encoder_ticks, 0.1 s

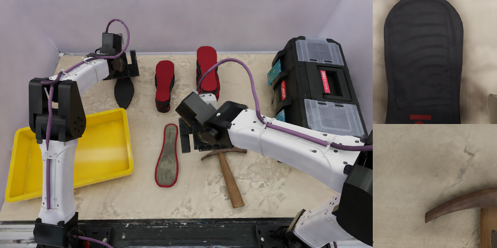R joints 47 97 70 -43 17 37, 260 -65 92, 41 3 -91, 11 -99 1, 90. L joints -8 143 117 -20 -13 -12, 617 255 24, 68 13 -72, 18 -98 -1, 89. Camera 0 -7 694, 49 -1 -87, -1 -100 0
2584,3156,2839,1559,2238,2474,90,1962,3680,3378,1816,1904,1906,89

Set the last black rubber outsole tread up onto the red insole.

2550,3065,2722,1632,2211,2388,90,1962,3682,3379,1817,1904,1903,90
